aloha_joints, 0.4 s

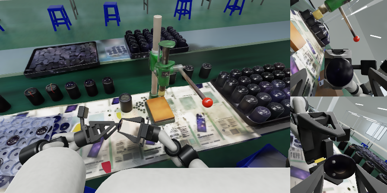R joints 25 22 -30 -117 -21 -31 -40, 352 141 138, 21 97 13, 84 -24 49, 44. L joints 36 28 35 -129 55 67 -78, 354 171 140, 34 -92 18, -50 -1 87, 89. Torso joints 599. Base. Camera 65 60 583, 70 0 -72, 0 -100 0
[0.626, 0.492, 0.609, -2.249, 0.965, 1.172, -1.368, 0.99, 0.444, 0.376, -0.518, -2.046, -0.366, -0.549, -0.705, 0.49, 0.599, 0.000, 0.000, 0.000]

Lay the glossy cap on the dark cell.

[0.614, 0.526, 0.688, -2.223, 0.934, 1.075, -1.394, 1.00, 0.443, 0.393, -0.521, -2.119, -0.380, -0.438, -0.719, 0.41, 0.599, 0.000, 0.000, 0.000]
